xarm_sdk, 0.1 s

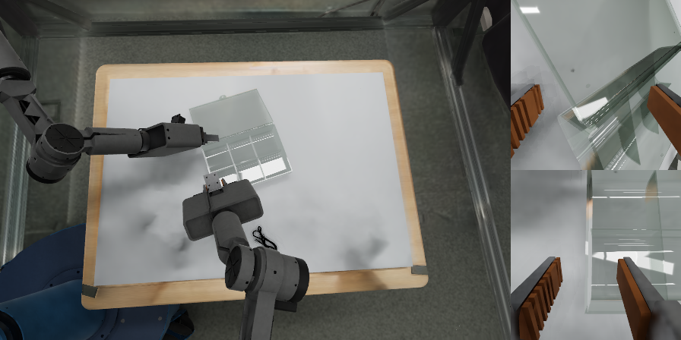R 393 93 60, 6 54 -84, 99 -12 0, 33. L 413 202 45, 69 -7 -72, 66 -34 67, 63. Camera 389 -33 727, 15 18 -97, 89 -45 5
right.set_servo_cartesian([392.6, 92.6, 59.8, -179.9, -33.0, 82.9])
right.set_gripper_position(414)
left.set_servo_cartesian([413.0, 202.5, 45.5, 137.1, -10.8, 72.5])
left.set_gripper_position(787)

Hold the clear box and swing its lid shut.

right.set_servo_cartesian([393.5, 94.8, 57.7, -179.6, -33.0, 82.6])
right.set_gripper_position(412)
left.set_servo_cartesian([416.0, 202.3, 44.6, 137.1, -10.6, 72.3])
left.set_gripper_position(783)
